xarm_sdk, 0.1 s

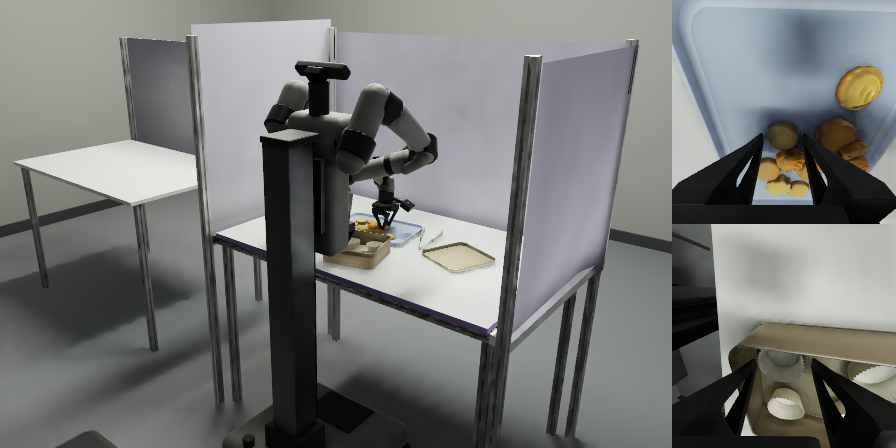R 177 47 34, -19 -4 -98, 95 26 -20, 67. L 491 75 23, 0 0 -100, -99 -12 0, 48. Base. Camera -1313 -1147 819, 73 59 -34, 63 -78 0
right.set_servo_cartesian([177.0, 46.8, 33.5, -168.6, -0.8, 105.2])
right.set_gripper_position(637)
left.set_servo_cartesian([491.3, 75.0, 23.3, -180.0, 0.2, -83.1])
left.set_gripper_position(455)
base.move(0.0, 0.0, 0.0)

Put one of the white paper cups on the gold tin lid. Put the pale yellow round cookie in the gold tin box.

right.set_servo_cartesian([179.0, 47.6, 31.9, -168.7, -0.8, 105.0])
right.set_gripper_position(633)
left.set_servo_cartesian([491.4, 75.9, 19.8, -179.9, 0.3, -83.0])
left.set_gripper_position(471)
base.move(-0.2, 0.0, 0.0)
